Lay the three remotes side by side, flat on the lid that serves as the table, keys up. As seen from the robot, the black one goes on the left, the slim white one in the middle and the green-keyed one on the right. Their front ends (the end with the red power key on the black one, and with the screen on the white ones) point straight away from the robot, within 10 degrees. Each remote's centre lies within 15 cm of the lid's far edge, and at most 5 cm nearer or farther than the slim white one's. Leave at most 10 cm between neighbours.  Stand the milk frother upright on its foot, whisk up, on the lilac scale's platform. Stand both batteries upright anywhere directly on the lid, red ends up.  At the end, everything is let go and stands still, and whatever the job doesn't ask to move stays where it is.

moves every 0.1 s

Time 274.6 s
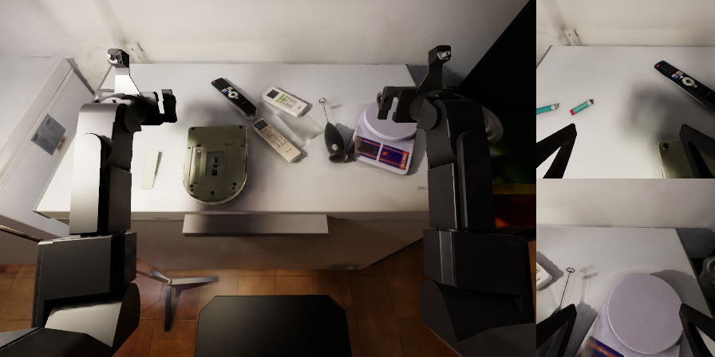C560 R574596361500550587600499500099e580601247 L429597361500550586600500500099e423601246

B520499500
B520499500
B520499500
B520498499
B520498499
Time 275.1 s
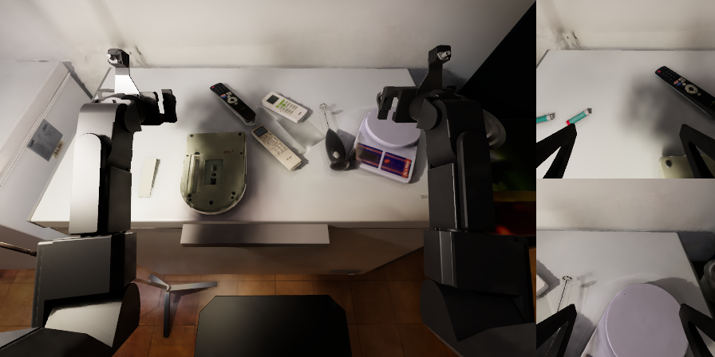C560 R579595364500550587600499501099e586601249 L434597362499550586600500501099e429601247

B520498500
B520498500
B520498499
B520498499
B520498499
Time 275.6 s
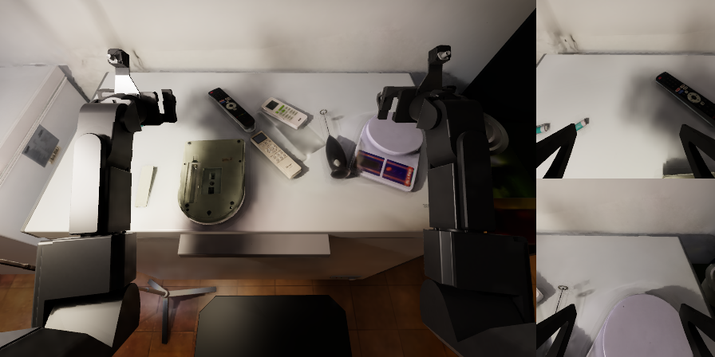C560 R576597360500550587600499500099e582602246 L431599360500550586600500500099e425603245

B520499500
B520499500
B521499499
B521498500
B521498500
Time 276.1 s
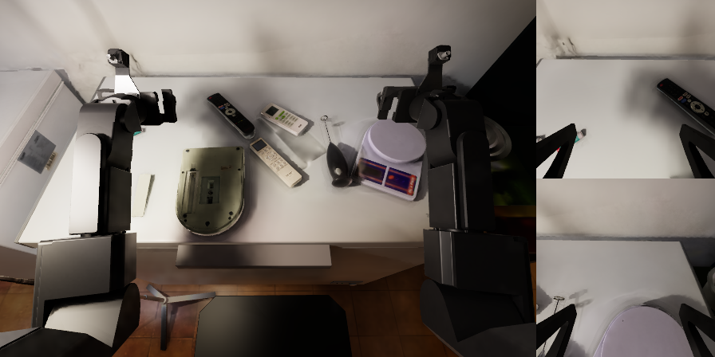C560 R579598361500550587600499501099e586603247 L434600360500550586600500500099e429604245

B520498499
B520498499
B520498499
B515499500
B510499500
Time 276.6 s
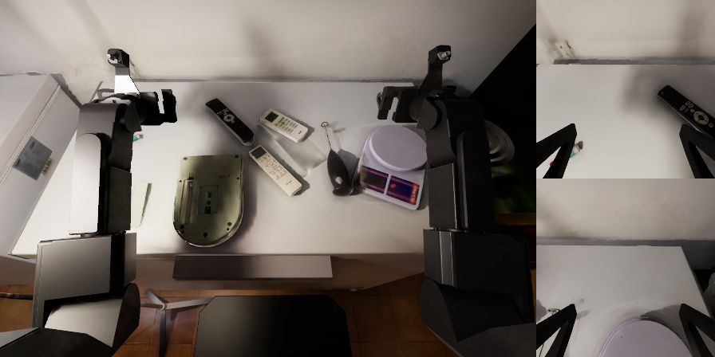C559 R579595366500550587600499501099e586601251 L434597364499550586600500501099e429601249

B506499500
hold
hold
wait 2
R489503502498495499500
R477507503496491498500
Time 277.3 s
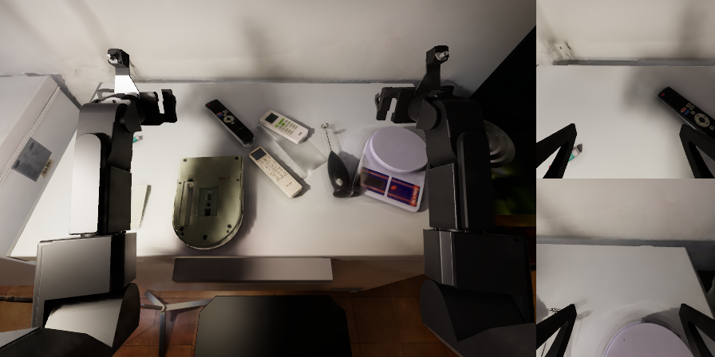C559 R577593365496551586600498505099e587597252 L435594363499550586600500501099e430598248

R461512505494484496500
R448516507491479496500
R444520507489477494493
R442520508489476494493
R442522508489476494493
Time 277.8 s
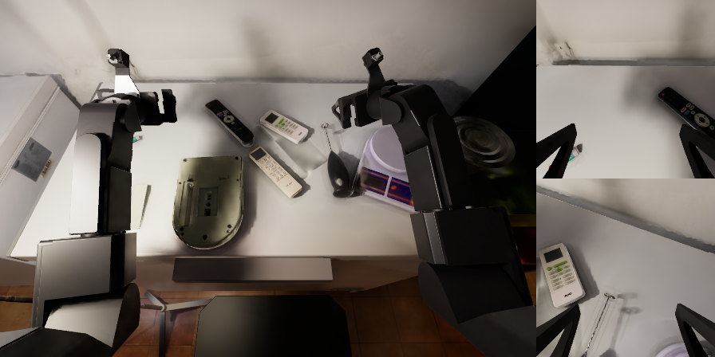C559 R550599367469564570589494544091e587593262 L435594363499550586600500501099e430598248

R443523508489477494500
R441524507488477494495
R437523506488476495500
R443523506489479496495
R454524506490484496500
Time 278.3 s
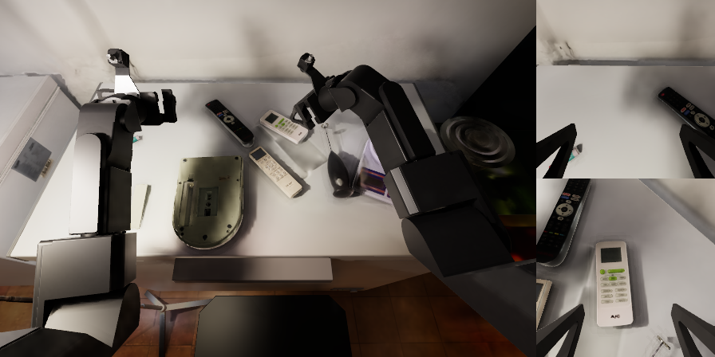C559 R522608370453577543564496577083e581584281 L435594363499550586600500501099e430598248

R470529504492491497500
R479532504495495498500
R489529501496497498500
R494523500497499498500
R496510501
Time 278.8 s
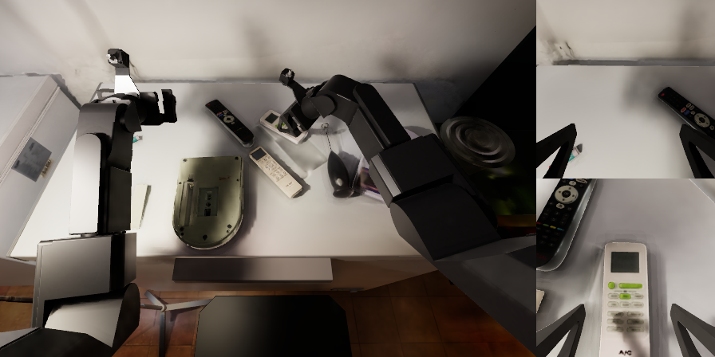C559 R516619371452580536559499581082e577580287 L435594363499550586600500501099e430598248

R495503499
R494500500
R494500500
R494500500
R495500500
R496501500
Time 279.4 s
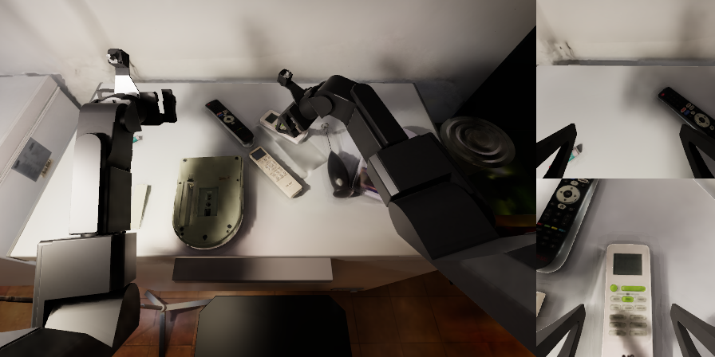C559 R515619371452580535558499581082e576580287 L435594363499550586600500501099e430598248

hold
hold
hold
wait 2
R497505503500501500500
R495511505
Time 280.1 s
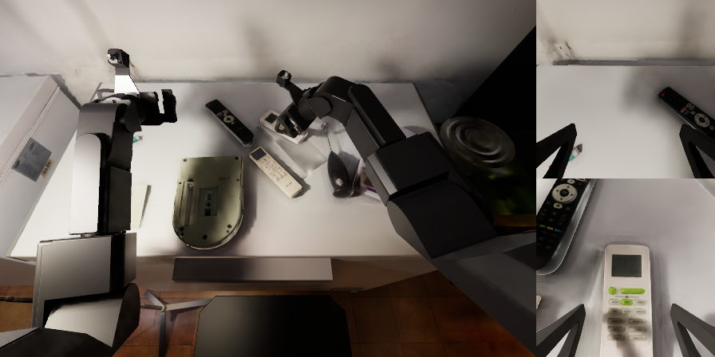C559 R514621372452580536559498581082e575580288 L435594363499550586600500501099e430598248

R494516503
R497517502
R500513501
R501508500
R500503500
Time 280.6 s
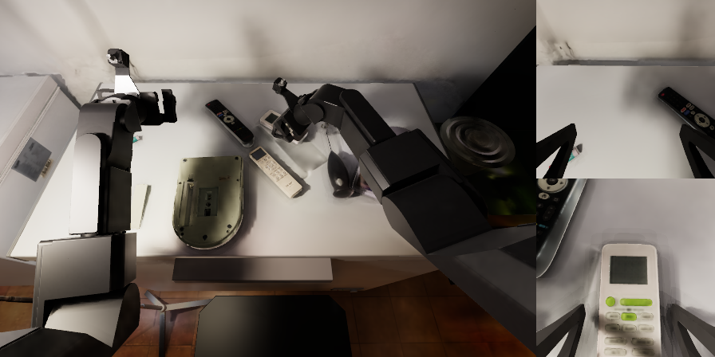C559 R512626373453581535559499581082e573578290 L435594363499550586600500501099e430598248

R500500500
R500500500499501500460
R500500500499501500460
R500499501500500501474
R501499501500500500488
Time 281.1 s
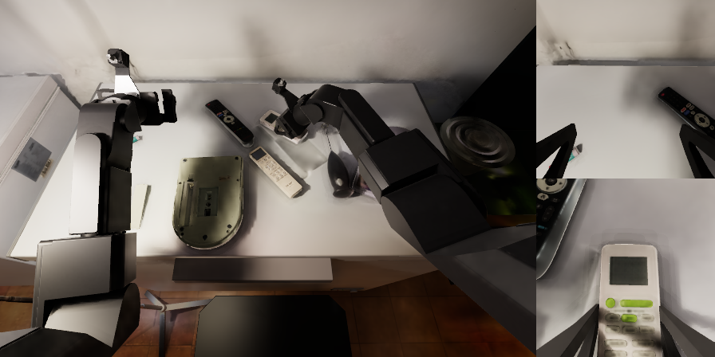C559 R512626373453581535559499581053e573578290 L435594363499550586600500501099e430598248

R502500501500501500488
R501499500500501500488
R501497500
R500494500
R500486499
R499478500
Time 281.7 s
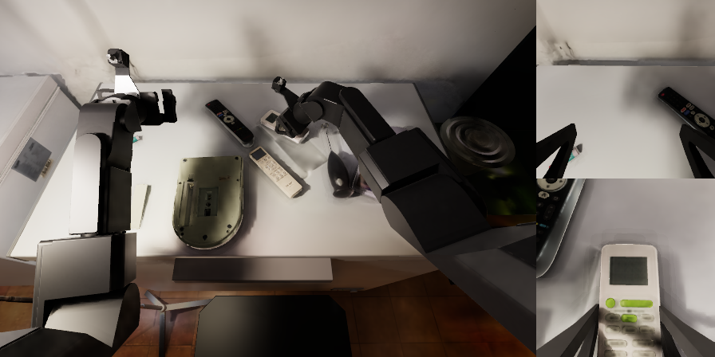C559 R512626373455583534559500581053e573578290 L435594363499550586600500501099e430598248

R499470502502500502490
R500468502
R500473503503500502490
R500479502503500502490
R502487501
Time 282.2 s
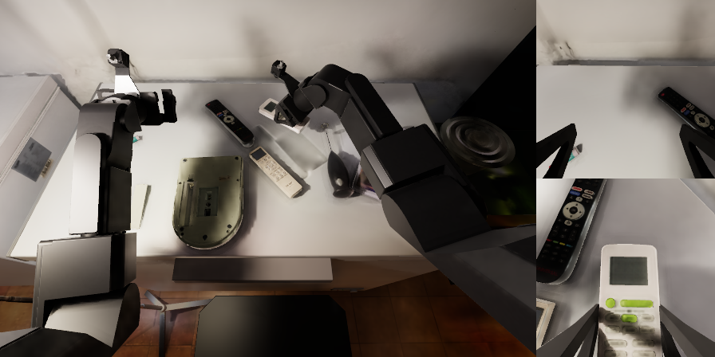C559 R511614373453582534559500581053e573578290 L435594363499550586600500501099e430598248

R502492502
R502495501
R502496501
R502496501
R502496501
R501497501
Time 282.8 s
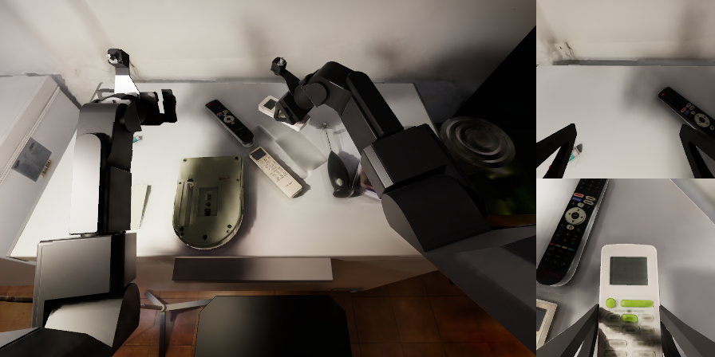C559 R511613373453581535559499581053e573578290 L435594363499550586600500501099e430598248

R501498500
hold
hold
hold
hold
R510494504500506500490
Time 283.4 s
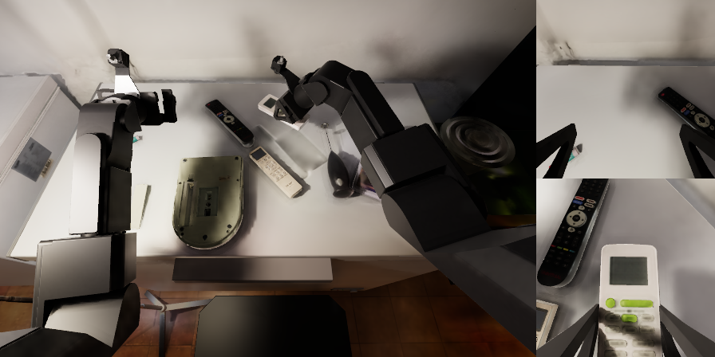C559 R512612374453581536560499580053e573579289 L435594363499550586600500501099e430598248

R519487508500511500490
R530479513500517500490
R538477516500522500490
R542481518501524500490
R544489518501525499490
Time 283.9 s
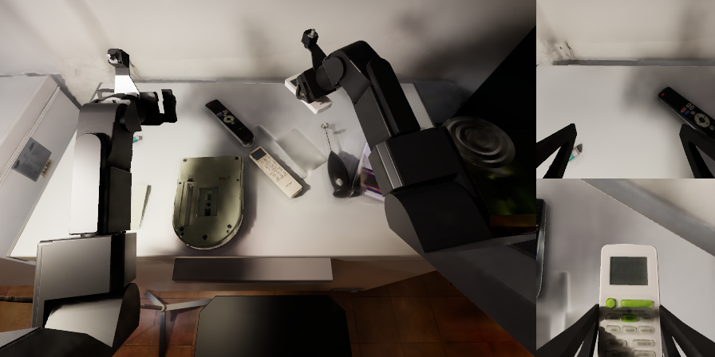C559 R529602382470581551585499552053e574580287 L435594363499550586600500501099e430598248

R545503517500525500490
R545512517499525500490
R545526516497525499490
R543537516496525500490
R529543511496517500490
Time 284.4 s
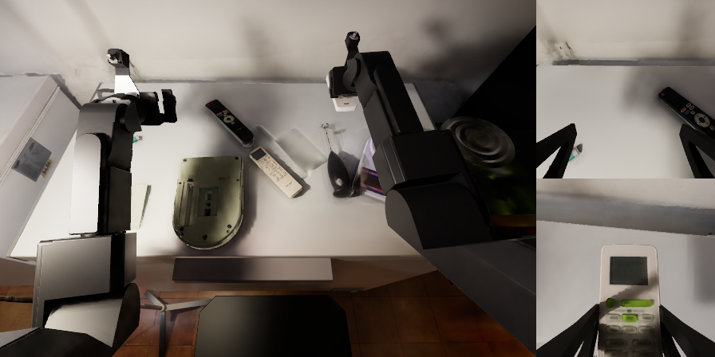C559 R554611392496580559600499508053e574581287 L435594363499550586600500501099e430598248

R514542508497510500490
R500538502497504500490
R494533498496500500490
R494521499
R494512500
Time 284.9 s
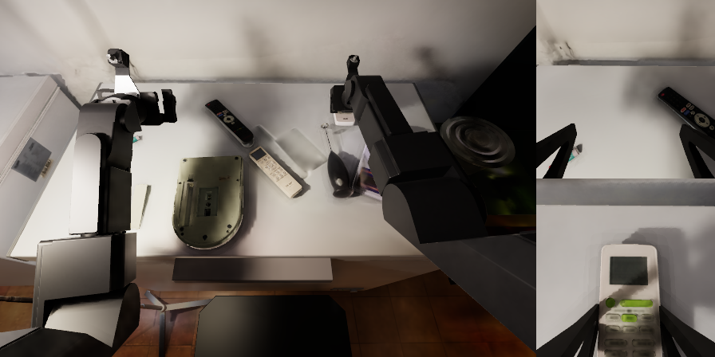C559 R558625393500582558600499501053e573580288 L435594363499550586600500501099e430598248

R493505502
R492503502
R492502501
R493501501
R493500501
R493500501
